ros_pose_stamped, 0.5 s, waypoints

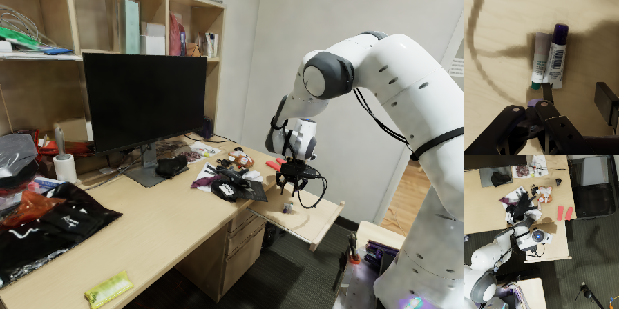R 391 435 3, 2 4 -100, -35 94 3, 44. Camera -580 163 603, 78 47 -42, 55 -83 11
pose: {position: {x: 0.3910, y: 0.4347, z: 0.0028}, orientation: {x: -0.178, y: 0.984, z: 0.016, w: 0.011}}
gripper: {position: 0.0438}

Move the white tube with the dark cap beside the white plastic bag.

pose: {position: {x: 0.3917, y: 0.4304, z: -0.0021}, orientation: {x: -0.073, y: 0.997, z: 0.000, w: -0.003}}
gripper: {position: 0.0464}
